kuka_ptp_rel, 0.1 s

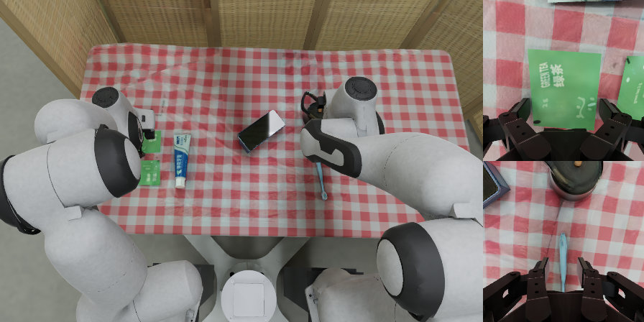R joints 10 0 -5 -148 0 147 -46, 443 -210 127, 0 0 -100, 11 -99 0, 36. L joints 18 24 -1 -137 1 161 55, 470 399 10, 0 0 -100, -99 -12 0, 85. Camera 69 42 1092, 30 1 -95, 3 -100 0

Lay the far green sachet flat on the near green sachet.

R: PTP_REL {A1 -0.01, A2 0.02, A3 0.01, A4 0.05, A5 0.00, A6 -0.04, A7 -0.02}
R: GRIP(35.7)
L: GRIP(84.9)
